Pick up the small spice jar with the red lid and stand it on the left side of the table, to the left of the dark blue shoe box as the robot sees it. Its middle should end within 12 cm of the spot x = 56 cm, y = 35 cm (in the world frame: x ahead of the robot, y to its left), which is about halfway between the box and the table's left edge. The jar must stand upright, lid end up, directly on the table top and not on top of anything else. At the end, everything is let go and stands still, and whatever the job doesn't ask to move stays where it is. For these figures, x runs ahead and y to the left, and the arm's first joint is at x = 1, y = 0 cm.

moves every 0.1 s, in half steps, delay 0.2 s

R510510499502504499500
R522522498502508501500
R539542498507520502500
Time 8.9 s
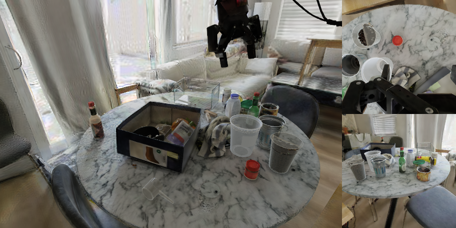C527 R544534377522596484410513458088e615459304

R551558497509530504500
R561576495516542506500
R564588492519550508500
R561598486521558509500
R558602483523564510500
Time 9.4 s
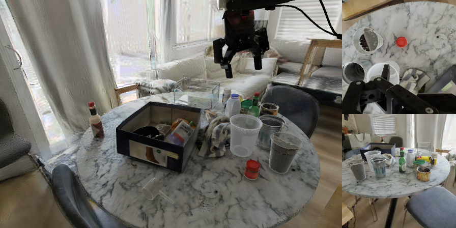C527 R550543378520597485405515472088e617459301

R551604483524568512500
R547604484526572512500
R542604485525572510500
R536604487525570510500
R532606488523566510500
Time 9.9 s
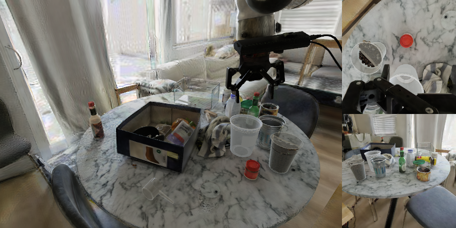C527 R559563378511599491402512512088e622460293

R529606491523564509500
R527606491520558507500
R523606494519552508500
R517608495512538505500
R512612499507524504500
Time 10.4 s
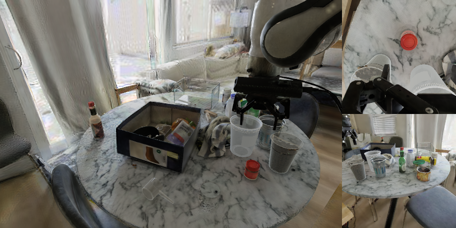C527 R564584377506600502413504550088e620460291

R506604500503514503500
R505596503502510501500
R501576504500506500500
R502558506
R500536506
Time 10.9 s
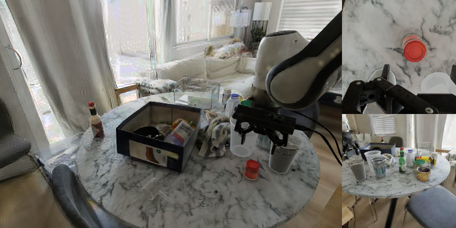C527 R566602376504600505420500560088e614459300

R500518506
R498506509
R498498509
R498496509
R498496509
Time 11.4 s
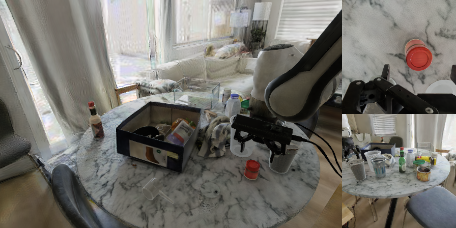C527 R566609376504600504420501560088e610459307

R498498509
R500498506
hold
hold
hold
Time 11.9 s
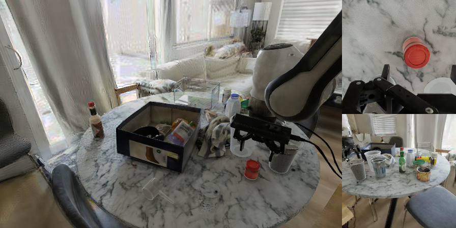C527 R566608377504600505421500561088e610459307

hold
R498530499
R495558497
R495582495
R496598493
R496588493
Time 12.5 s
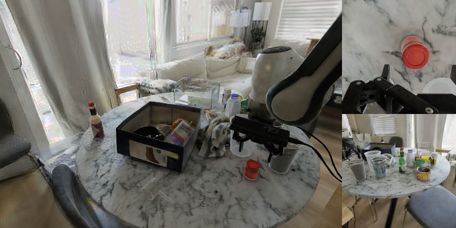C527 R566611378504600507421499561088e608460311

R495572495
R494546502
R497526505
R500512506500502500460
R502504506500502500460
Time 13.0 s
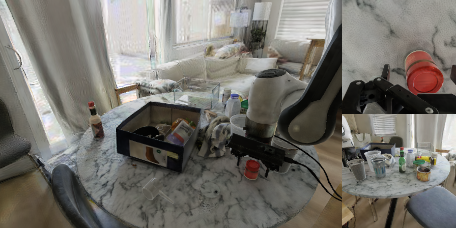C527 R565624376504600505421500561088e604463329

R503502505500500500460
R503500503500500500460
R502502501500500500460
R502502499500500500460
R499502498500498500460
